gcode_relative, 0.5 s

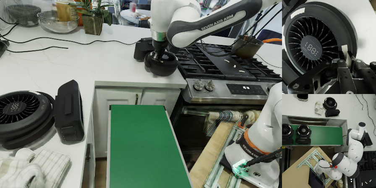R 557 -19 123, 11 -43 -89, -23 86 -45, 11. Camera 180 637 486, 44 -64 -63, -74 -66 15

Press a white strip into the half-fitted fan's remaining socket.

G91 G1 X-3.0 Y4.2 Z8.0 A-0.1 B0.1 C-0.2 S25.7
